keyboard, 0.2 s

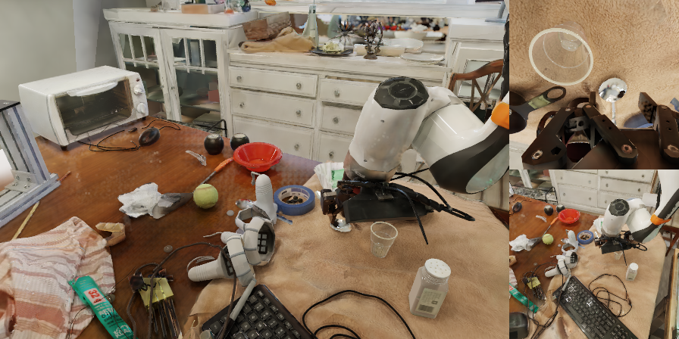R 196 465 570, -2 94 34, -100 0 -7, 59. Camera 523, -1 51 86, 100 2 0

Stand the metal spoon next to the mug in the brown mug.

> f9 w4 x1
